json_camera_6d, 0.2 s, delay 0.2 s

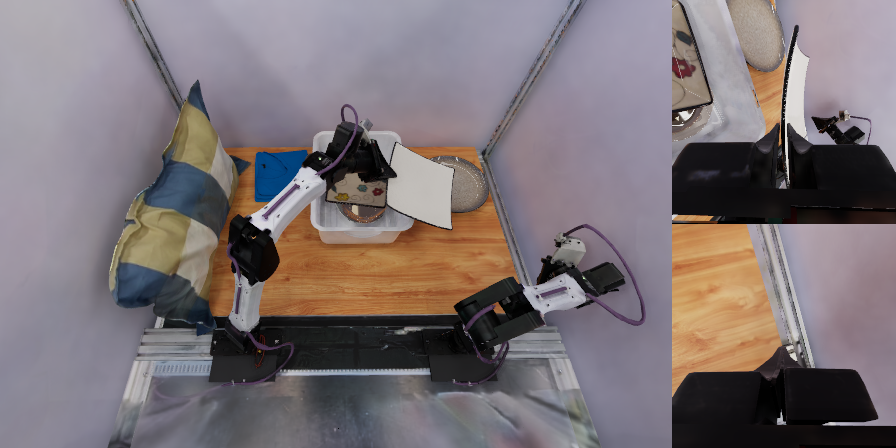R 589 156 895, 25 -21 94, 96 17 -22, 0. L 154 -142 869, 79 -14 60, 57 -22 -79, 7. Camera 963, 1 -51 -86
{"right": {"position": [0.589, 0.156, 0.895], "rotation": [0.118, -0.963, -0.244, 0.960, 0.173, -0.220], "gripper": 0.000}, "left": {"position": [0.154, -0.142, 0.869], "rotation": [-0.241, -0.966, 0.097, 0.570, -0.222, -0.791], "gripper": 0.007}}

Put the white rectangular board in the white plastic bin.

{"right": {"position": [0.589, 0.157, 0.895], "rotation": [0.118, -0.963, -0.244, 0.960, 0.173, -0.220], "gripper": 0.000}, "left": {"position": [0.093, -0.166, 0.897], "rotation": [-0.277, -0.952, 0.131, 0.601, -0.278, -0.749], "gripper": 0.000}}
